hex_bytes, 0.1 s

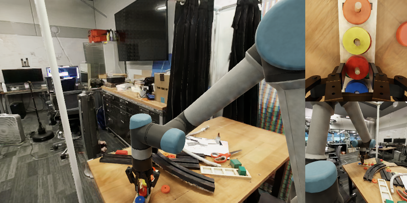R -47 489 516, 0 100 0, 97 0 -25, 33. Camera 524, -1 25 97, 100 2 0

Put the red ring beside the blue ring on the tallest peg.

7FF8047B7800800800FFD
